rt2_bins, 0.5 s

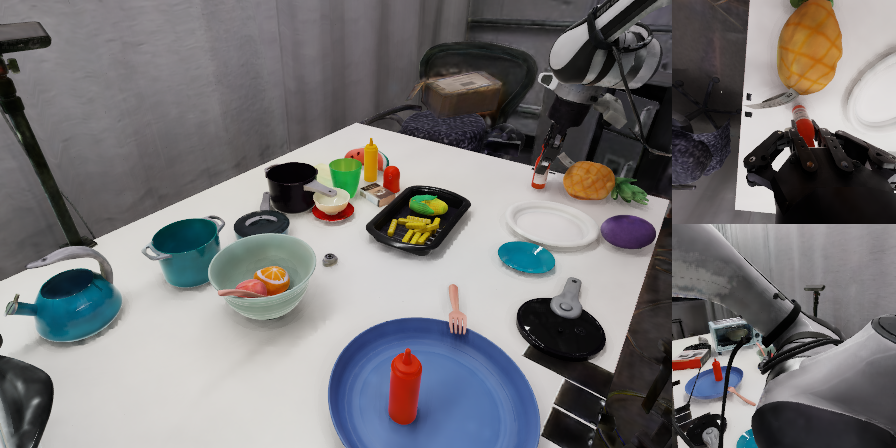R 546 -411 57, 16 5 -99, -28 96 0, 29. Camera 311 588 487, 56 -63 -53, -76 -65 -3

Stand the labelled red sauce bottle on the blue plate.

0 123 186 166 125 130 156 255
